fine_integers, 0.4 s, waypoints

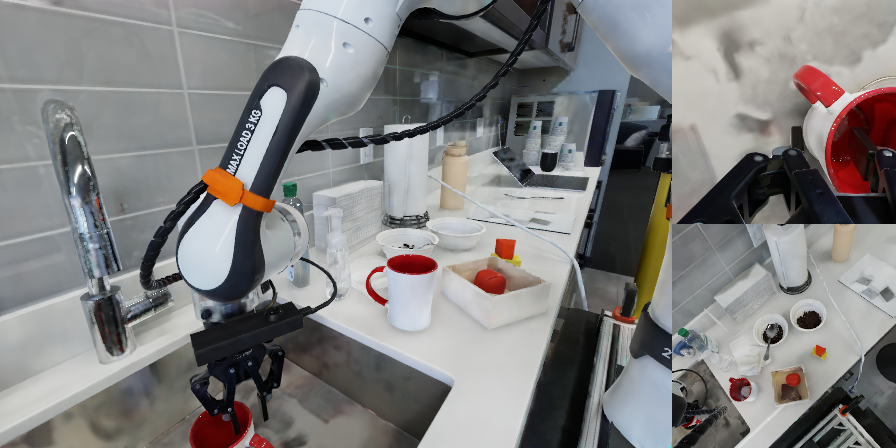R 455 280 -72, -24 8 -97, 29 96 1, 35. Camera 97 456 353, 65 -70 -31, -74 -67 -4
45517,27991,-7238,-4259,-28605,-628,3504

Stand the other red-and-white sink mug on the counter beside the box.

45678,27956,-7324,-4221,-28648,-575,3523
